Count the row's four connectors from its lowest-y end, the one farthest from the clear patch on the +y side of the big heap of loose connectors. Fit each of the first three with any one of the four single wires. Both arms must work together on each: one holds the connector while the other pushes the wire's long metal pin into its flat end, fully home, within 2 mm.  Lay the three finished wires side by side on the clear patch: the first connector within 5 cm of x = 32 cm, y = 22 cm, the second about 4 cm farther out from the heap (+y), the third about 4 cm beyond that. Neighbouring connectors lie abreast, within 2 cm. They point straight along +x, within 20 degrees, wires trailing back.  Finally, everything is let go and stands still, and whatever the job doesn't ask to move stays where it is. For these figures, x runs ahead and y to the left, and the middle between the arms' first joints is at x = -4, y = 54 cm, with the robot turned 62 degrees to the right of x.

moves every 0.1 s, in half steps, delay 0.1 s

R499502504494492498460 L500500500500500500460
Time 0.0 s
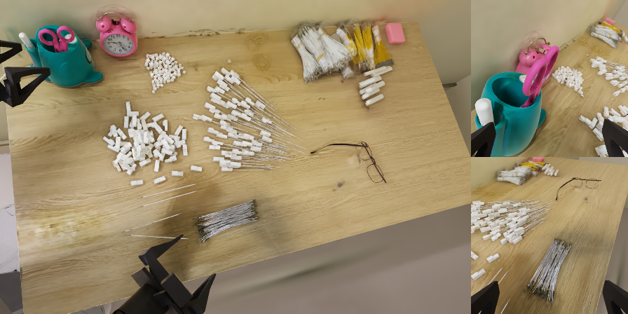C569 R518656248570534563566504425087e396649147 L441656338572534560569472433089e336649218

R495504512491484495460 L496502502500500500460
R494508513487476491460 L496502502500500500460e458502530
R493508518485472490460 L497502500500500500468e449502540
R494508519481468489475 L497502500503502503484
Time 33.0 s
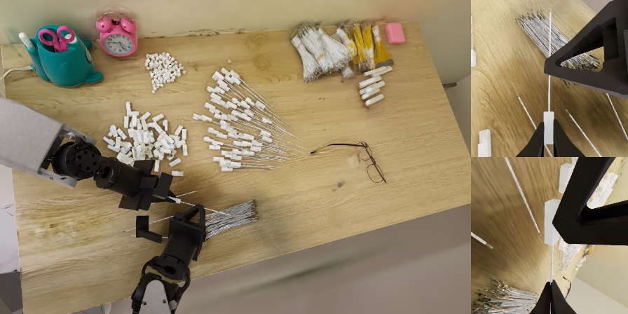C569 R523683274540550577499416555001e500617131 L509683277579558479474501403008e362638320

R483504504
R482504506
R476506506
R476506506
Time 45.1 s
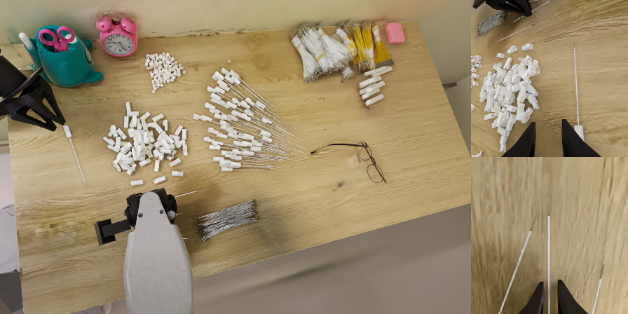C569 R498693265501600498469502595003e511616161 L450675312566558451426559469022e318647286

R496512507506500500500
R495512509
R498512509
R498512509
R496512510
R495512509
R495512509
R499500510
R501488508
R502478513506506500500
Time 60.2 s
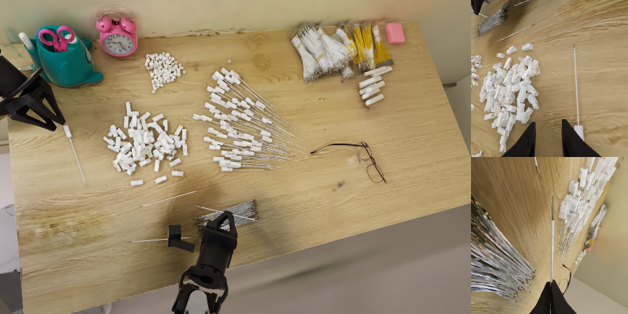C569 R538680270537550579498416554001e503611128 L450675312566558451425559469022e319647286

L504498498498498499500e500500500
L518490494494496495500e506502502
L537478487487492491500e513504506
L558466482482488487500e522504511
L575456481476484485500e529506515
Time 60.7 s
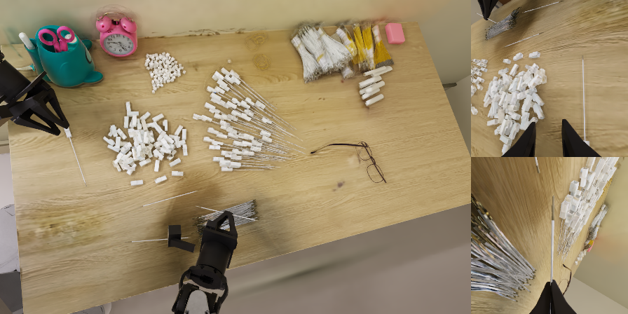C569 R538680270537550579498416554001e503611128 L455672308571550450430559460022e320647287

L585448484472482484500e535506520
L594444486468478485500e541506523
L600444489466474487500e544506525
L601444490464472490500e549506526
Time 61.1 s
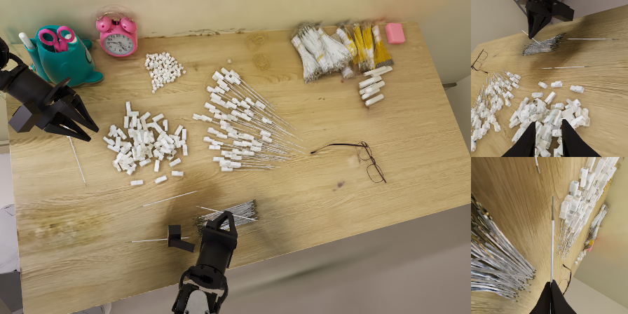C569 R538680270537550579498416554001e503611128 L473662304583531453444553436022e327648291

L602450493461472493500e553504527
L599460496463470497500e556502530
L596472499465470504500e556500533
L589486498465470510500e558498534
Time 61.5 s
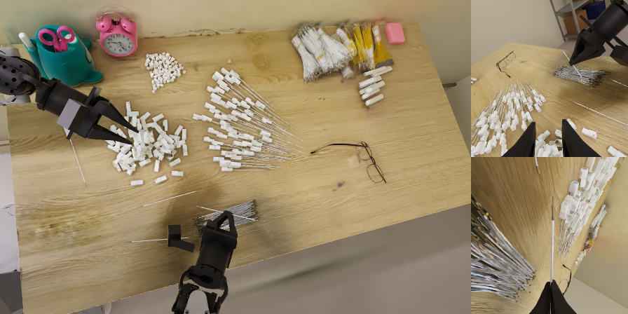C569 R538680270537550579498416554001e503611128 L492656301592518466461532413022e336648296

L584500498468470515500e559496533
L573516495474472520500e557494531
L563526491478474526500e556492533
L552536489482478530500e555490534
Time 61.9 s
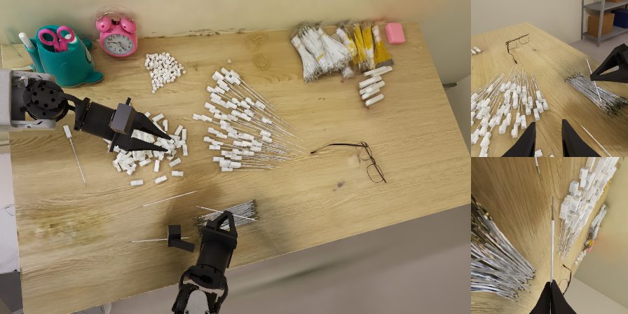C569 R538680270537550579498416554001e503611128 L506661299594528481479507403022e346647302

L540544490488480529500e553488533
L529548491494482532500e550486531
L518550489497484534500e547486528
L510546488501488533500e543486527
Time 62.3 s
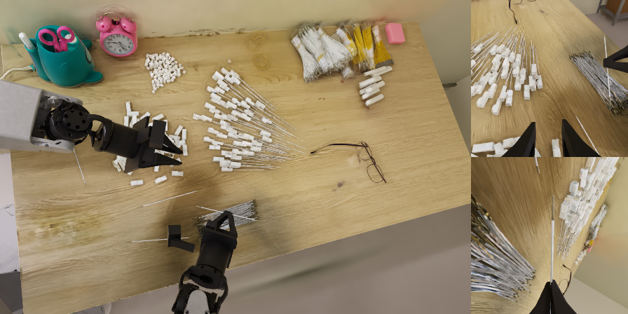C569 R538680270537550579498416554001e503611128 L511673296586549491492496400022e355645308

L505542491503490530500e540486524
L500538494505492525500e534486522
L495532496506494521500e528488519
L496524499506496518500e524490515
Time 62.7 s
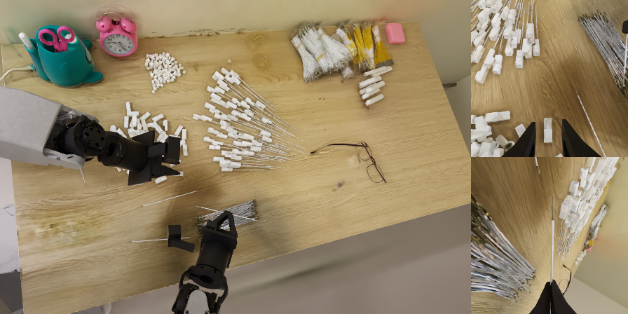C569 R538680270537550579498416554001e503611128 L509683293575566497499498400022e361643312

L496516502505498515500e519492511
L500506503503500508500e513496506
L506498502e509498502
L504498501
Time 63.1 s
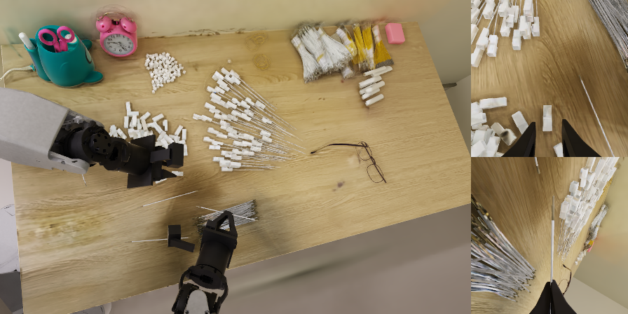C569 R538680270537550579498416554001e503611128 L508685293570571499499500400022e363642314

L504498498
L504498498
L504498498
hold
hold
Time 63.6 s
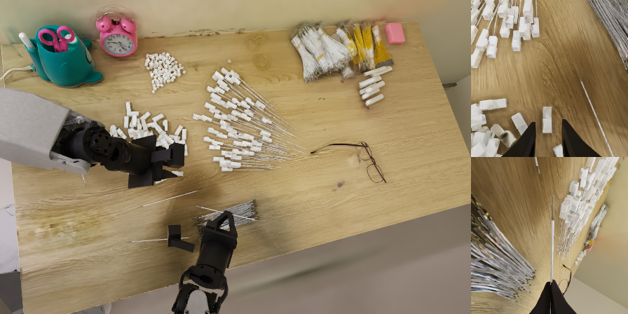C569 R538680270537550579498416554001e503611128 L509685293570571499499500400022e364642314

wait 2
L502506501500498500506
L502512501500498500506
L502512501
L500512500
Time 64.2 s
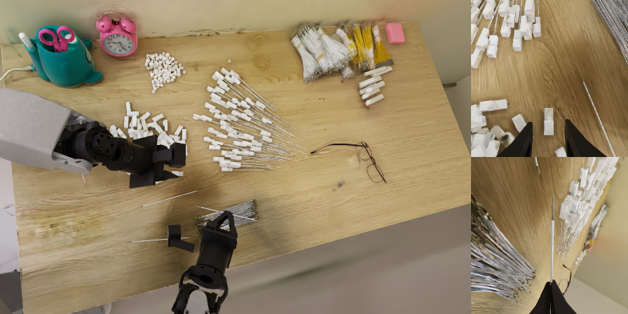C569 R538680270537550579498416554001e503611128 L509686294570571500500500400027e364642314

L500514500501498498500e504492511
L500514500e505490515
L500512503
L501508517
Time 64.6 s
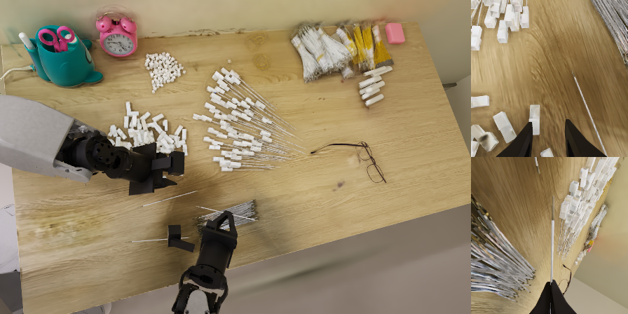C569 R538680270537550579498416554001e503611128 L509689291570571499500499400027e365641314

L499512513
L496516507
L498518506
L497514500e504492511
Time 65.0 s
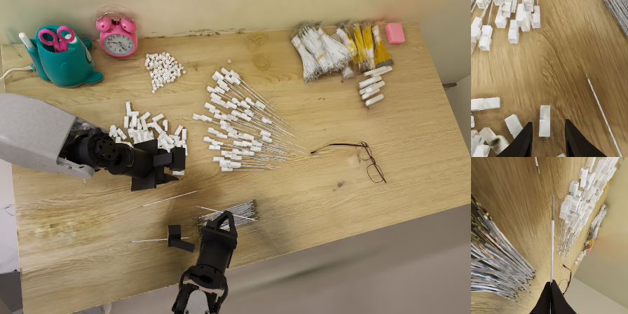C569 R538680270537550579498416554001e503611128 L510691293571570501501500400027e366641315

L497516500e504492511
L496518505
L496516510
L500500500500500500500
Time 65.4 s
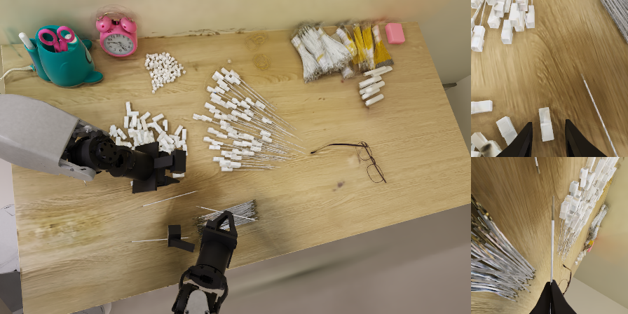C569 R538680270537550579498416554001e503611128 L511692292572570500500500400027e366640316

L500500500
hold
L496504502
L496504502500500500473
L496504502500500500473
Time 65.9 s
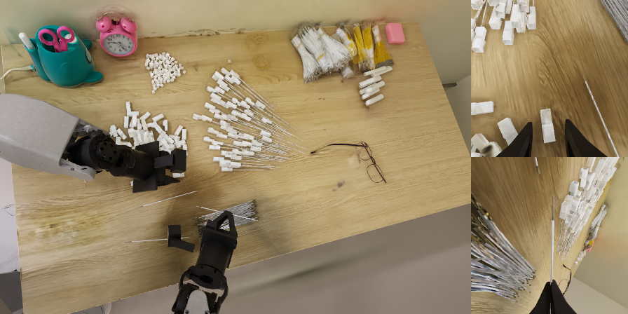C569 R538680270537550579498416554001e503611128 L511692293572570500500500400013e366640316

L497504500500500500487
L498502499500500500491
L500502500500500500491
L500500500500500500491
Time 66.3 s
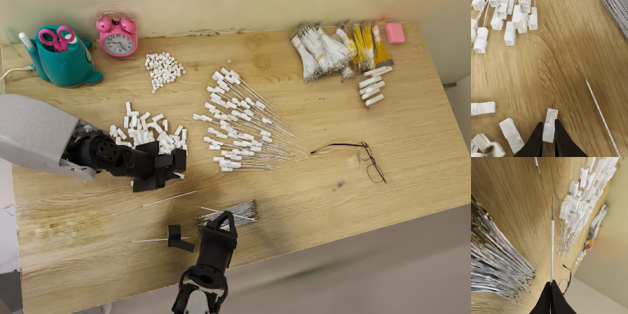C569 R538680270537550579498416554001e503611128 L511692293572570500500500400010e366640316

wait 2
L500486497
L500472494500504497491
L498476485498512493491
L498482475499520486491
L500490473500524484491
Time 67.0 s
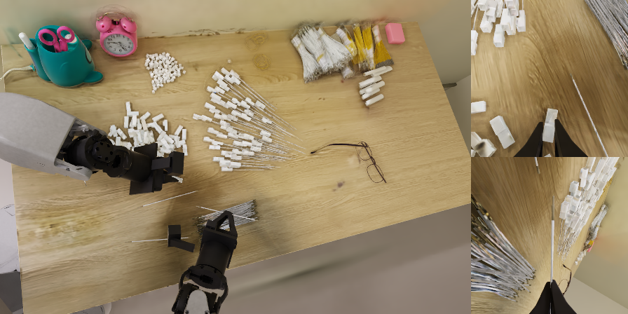C569 R538680270537550579498416554001e503611128 L510690288574567493492499400010e365639318

L501490472500524482491
R493500502 L503488479500520484491
R483502504 L502490483499516489491
R476502506 L501488490501508493491
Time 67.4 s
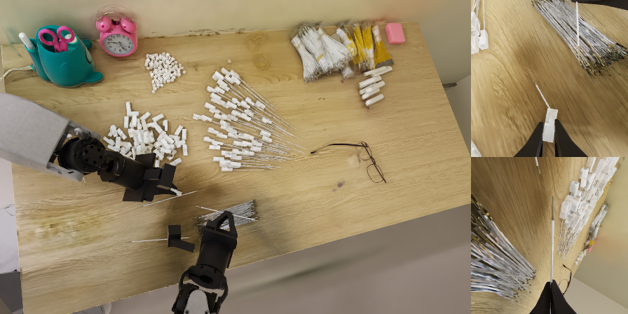C569 R538680270537550578497416555001e503611128 L509689281578559480476499403010e364637321

R473504506 L501486496
R478504504 L501490498
R485502502 L500488494
R489502504 L498486490
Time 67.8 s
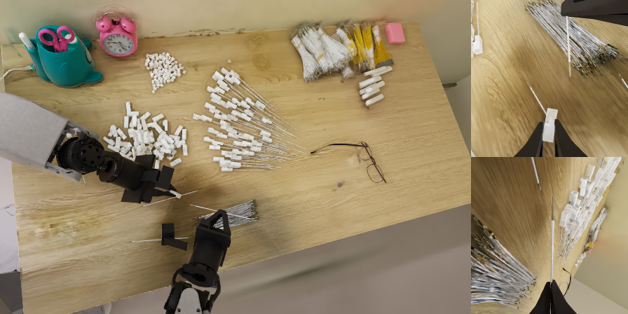C569 R535681271537550578497416555001e502612129 L509688281579558480475500403010e363636322

R486502504 L496484489
R483504504 L496486489
R482504503 L497486492
R483502504 L498486490
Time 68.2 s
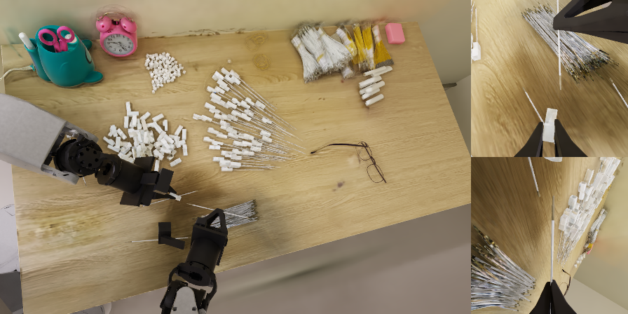C569 R533681272537550578497416555001e502612129 L509686279579558480475501403010e363636322

R487502502 L498490493
R493500502 L500494497
R496500502
hold
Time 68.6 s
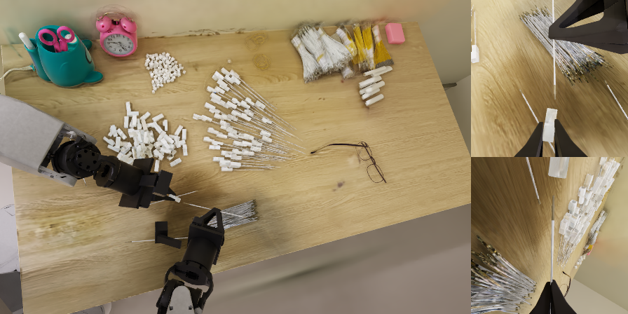C569 R532681272537550578497416554001e502613129 L508684278579558480475501403009e363636322

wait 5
R497500500 L500500500
R494500500 L500502497500500500493
R494502500 L500502497500500500493
R494502500 L500502497500500500493
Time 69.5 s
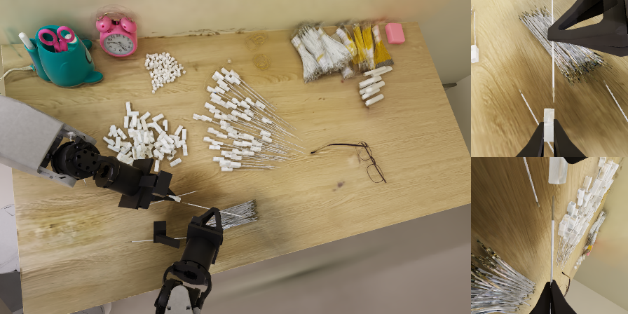C569 R531681272537550578497416554001e502613129 L508684278579558480475501403008e363636322

hold
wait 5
L500502497
L498502496
hold
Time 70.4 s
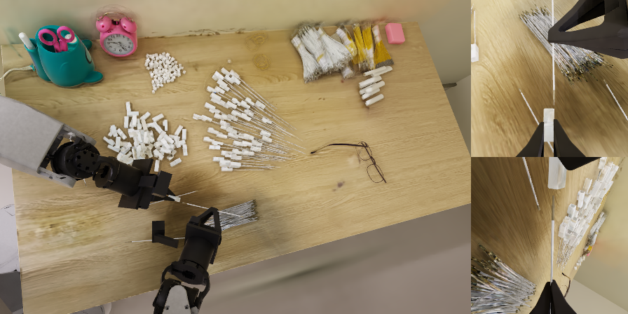C569 R530681272537550578497416554001e502613129 L508685278579558481476501403008e363636322

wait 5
L501498498
L500500497
L501500496
L501498496
hold
hold
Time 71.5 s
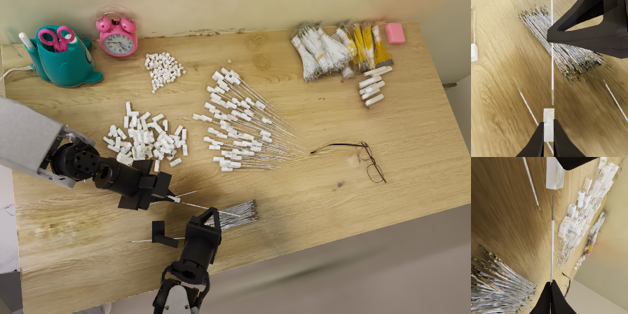C569 R530681272537550578497416554001e502613129 L508685278579558481476501403008e363636322

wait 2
R497502500
R496502502
R493502502
R490502502
R492500503
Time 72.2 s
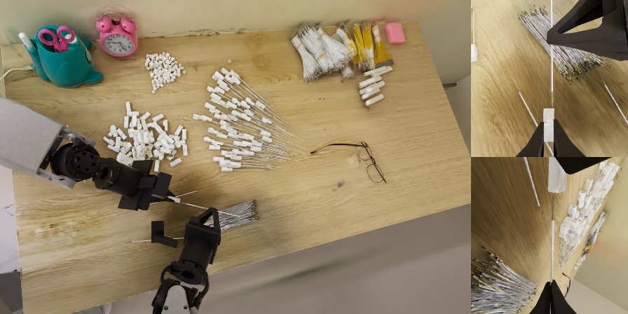C569 R530682272537550578497416555001e501613129 L508685278579558481476501403008e363636321

R492502503
R486502504
R482504506
R482504506
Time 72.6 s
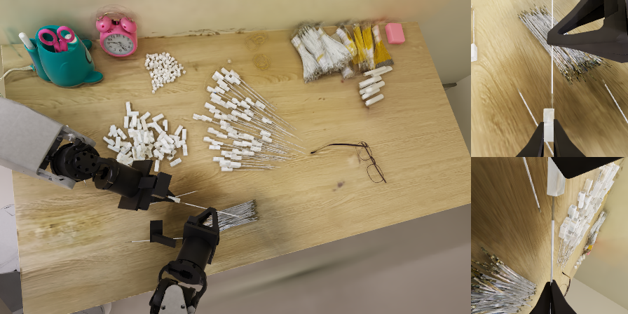C569 R529682272539550578497416555001e501614129 L508685278579558481476501403008e363636321

R481502507
R477502509
R477502509
R471504509
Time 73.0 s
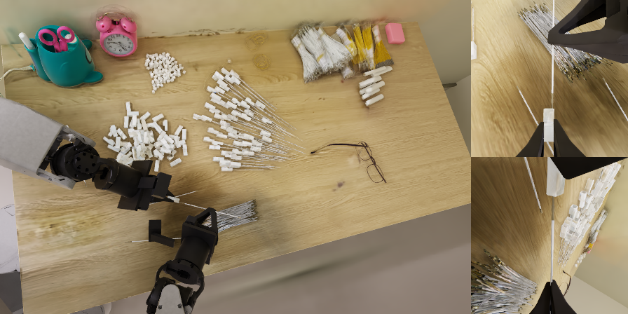C569 R529682272540550577497417555000e501614129 L508685278579559481476501403008e363637321

R467506511
R467506511500496506500
R500500500500500500500
R500500500
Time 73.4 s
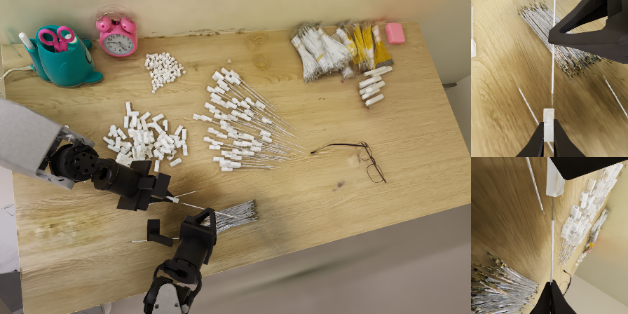C569 R529682272541550576497417556000e501615130 L507686278579559481476501403008e362637321

hold
hold
L497504503
L497504503
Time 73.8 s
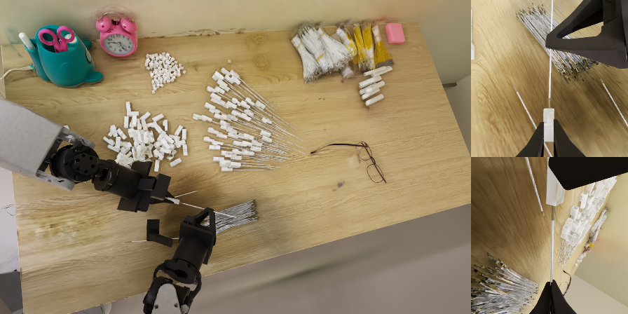C569 R528682272540550577497417555000e501615130 L508685277579558480476501403008e362637321

R493502502
R486502504
R486502504
R486502504
R489502504
R492502503
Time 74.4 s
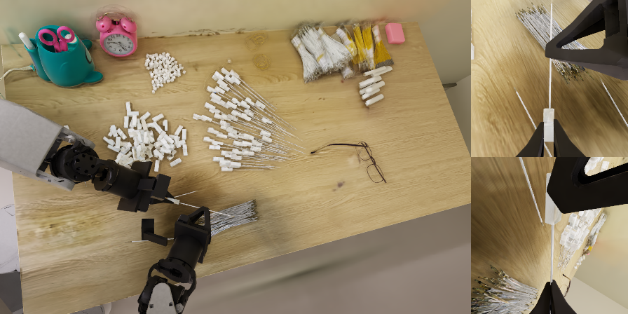C569 R525683273540550577497417555000e500615130 L508685277579558480476500403008e362637321

R488502505
R486502504
R486502504
R485502505
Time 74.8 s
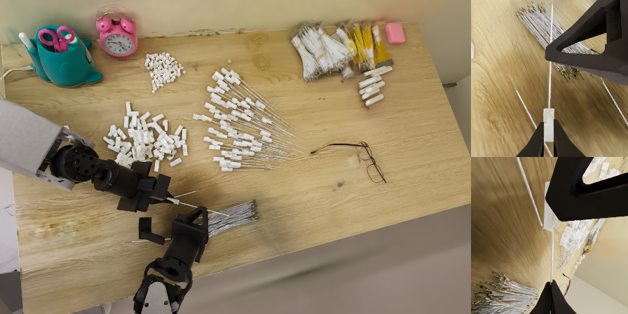C569 R525683273541549577497417555000e500616130 L508685277579558481476501403008e362637321

R479504506
R478504507
R475504507
R469504508
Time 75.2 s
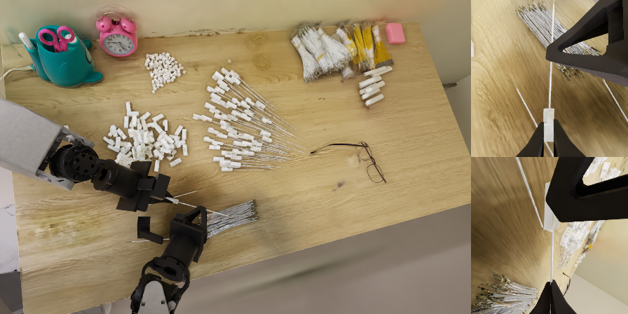C569 R524683273542549576497417555000e500616130 L507686277579559481476501403008e362637321

R469504508
R500500500500500500500
R500500500
hold
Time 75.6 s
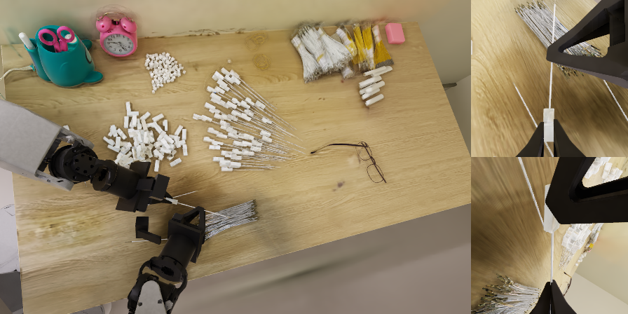C569 R523683273543549576497417556001e499617130 L507686277579559481476500403008e362637321

hold
R507498498
R518496497
R525494495
R528494492
R530496489
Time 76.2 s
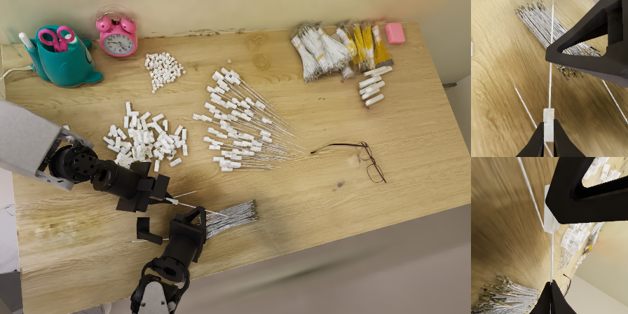C569 R524683273541550577497417555001e500616130 L507686276579558480476500403008e362637321

R538494490
R540492490
R538492490
R533492492
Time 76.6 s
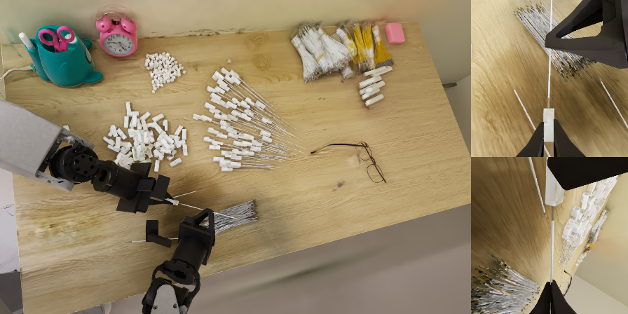C569 R529682272541550577497417555001e501614129 L507686276579558480476500403008e362637321

R532494491
R527494494
R514496496
R502498501
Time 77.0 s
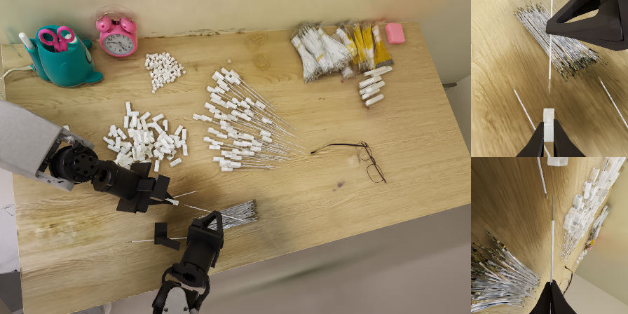C569 R533682270541550577497417556001e501613129 L507686276579558480476500403008e362637321

R496500502
R495500503
R496500502
R495500503
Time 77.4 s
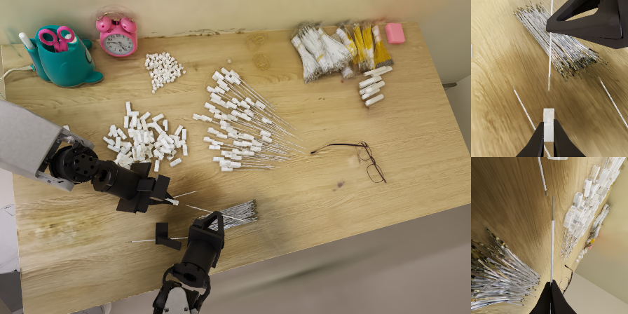C569 R533682270542549576497417555001e501613129 L507686276579558480476500403008e362637321

R495500503
hold
hold
hold
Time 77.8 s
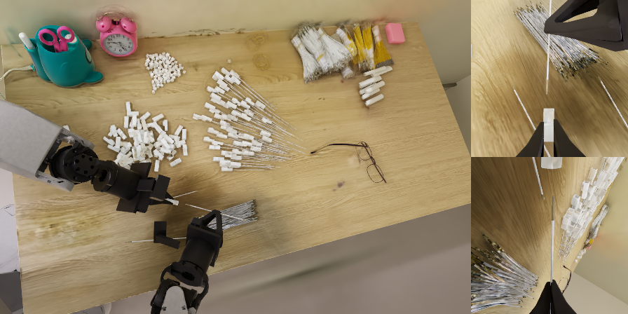C569 R532681271542549576497417555001e501614129 L507686276579558480476500403008e362637321

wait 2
R497500500 L502498501
L502498504
R494502500 L502500507
R494502500 L502498507
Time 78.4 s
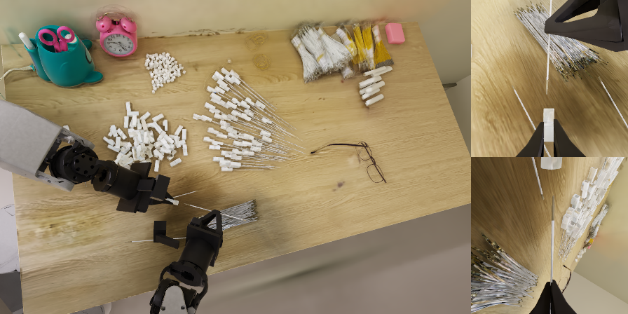C569 R532681271542549576497417555001e501614129 L507686276579558480476500403008e362637321

R496502502 L502498504
hold
hold
hold
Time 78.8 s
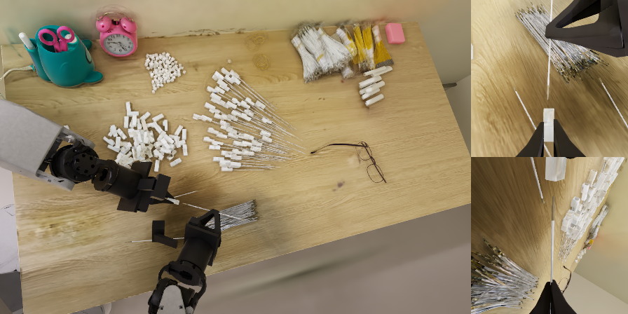C569 R531682271542549576497417555001e501614129 L508685277579558480475500403008e362637321

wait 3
R498502499 L500502503
R497502500 L500504503
R494502500 L502506504
R494502500 L502508504
R494502500 L502504504
hold
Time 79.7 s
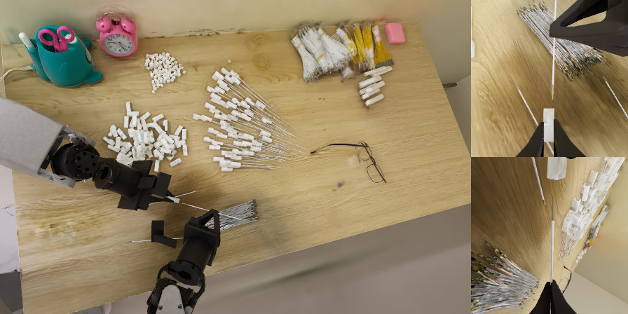C569 R531682271542549576497417555001e501614129 L508686278579558480475500403008e363637321

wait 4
R497500500 L500502497
R494500500 L500502494
R496500502 L500502494
hold
hold
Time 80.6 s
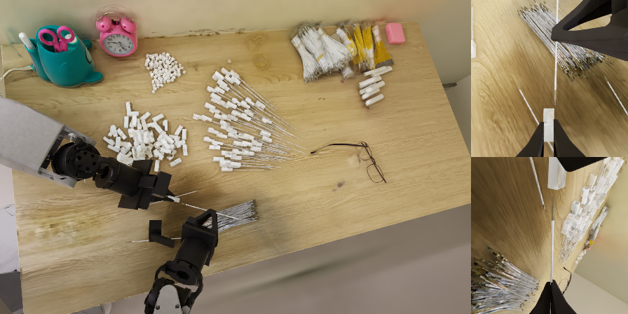C569 R530682272542549576497417555001e501614129 L508686278579558480475500403008e363637321

hold
hold
hold
L500500497
L498500496
L500500497
hold
hold
hold
hold
hold
L500500497
L498500496
L498500496
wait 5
L500500497
L498500496
hold
hold
hold
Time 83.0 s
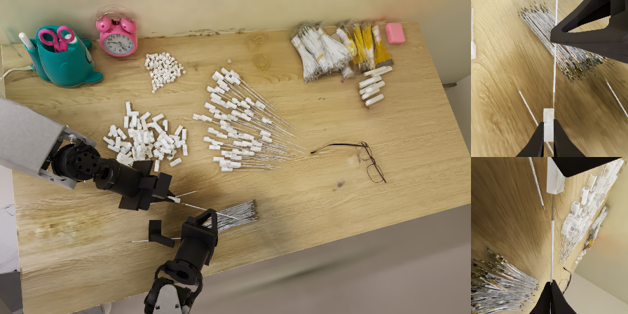C569 R530682271542549576497417555001e501614129 L508686277579558481476501403008e363637321

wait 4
R497500500
R496500502
R494502500
R493502502
R486502504
R480504504
R483504504
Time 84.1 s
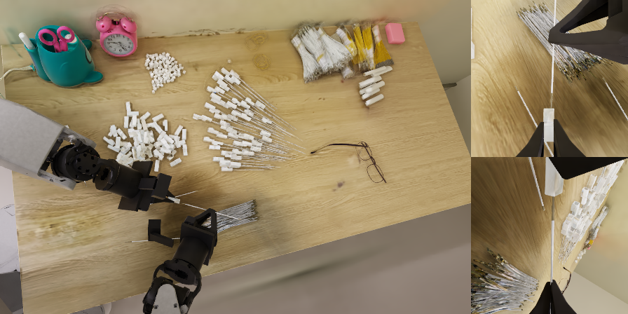C569 R529682272543549576497417555001e501615130 L508686277579558481476501403008e363637321

R483504504
R483504504
R486502504
R483502504
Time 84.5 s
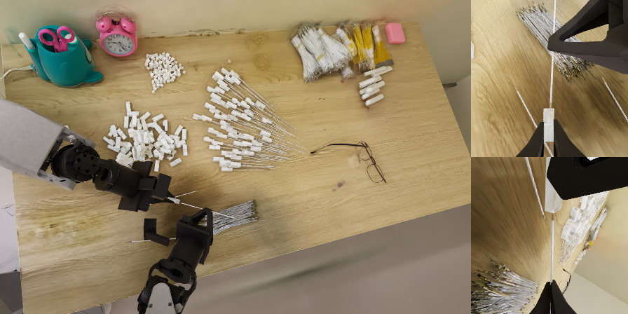C569 R527683272542549576497417555001e500616130 L508686277579558480476501403008e363637321

R480504504
R483504504
R482504506
R480504504
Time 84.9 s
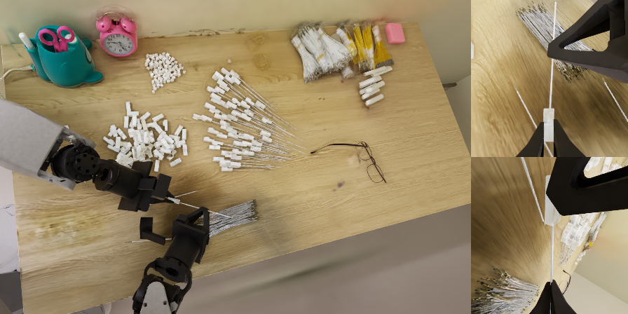C569 R525683273543549576497417555001e500616130 L508686277579558480476501403008e363637321

R483502504
R480502504
R476504506
R476504506
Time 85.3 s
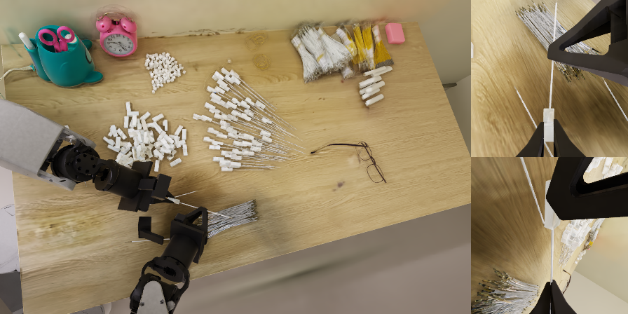C569 R525683273544549575497417556001e499617130 L508686277579558480475501403008e363637321

R472504508
R468504509
R470504511
R472502510
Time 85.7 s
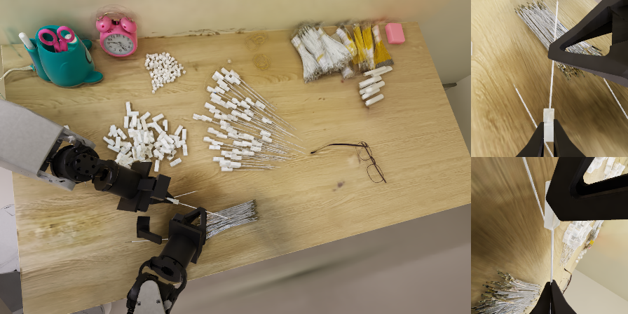C569 R524683272545549574497417556001e499617131 L507687277579559480475501403008e363637321

R500500500500500500500
hold
R496500502
R496500502
R506498500
R515498498
R524496494
R527494494
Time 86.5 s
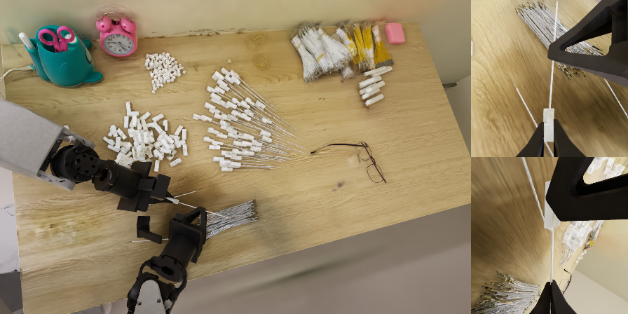C569 R524684273545549575497417556001e499617131 L508687277579558481476501403008e363637321

R529494491
R535494490
R535494490
R535494490
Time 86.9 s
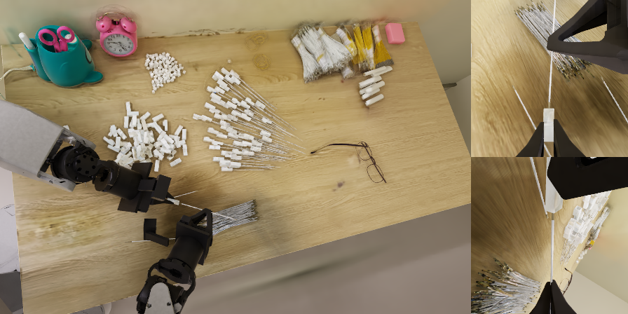C569 R528683272544549575497417556001e500615130 L508686277579558480476501403008e363637321

R532492491
R531492492
R524494494
R511498496
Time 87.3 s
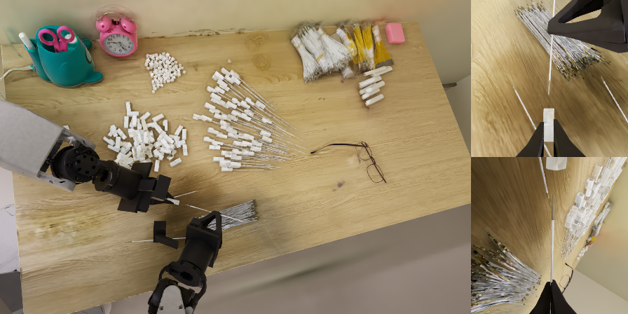C569 R533682270544549575497417556001e501614129 L508686277579558480476501403008e363637321

R500500500
R494500500
R492500503
R493500502
R493500502
